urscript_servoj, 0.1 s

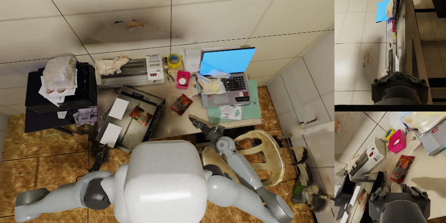R joints 68 -38 -136 124 95 -19 3, 374 -220 109, 69 50 -52, -2 -71 -70, 29. L joints 93 -18 23 -88 33 13 -79, 240 355 62, 92 -39 -3, -2 2 -100, 1. Camera 55 -42 1232, 32 -2 -95, -6 -100 0
servoj([1.1940, -0.6650, -2.3665, 2.1569, 1.6584, -0.3253, 0.0538]) # right
rq_move(172) # right
servoj([1.6173, -0.3129, 0.3974, -1.5367, 0.5802, 0.2286, -1.3769]) # left
rq_move(252) # left

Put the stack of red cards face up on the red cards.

rq_move(170) # right
servoj([1.6473, -0.2855, 0.3427, -1.7381, 0.5916, 0.2663, -1.2707]) # left
rq_move(255) # left
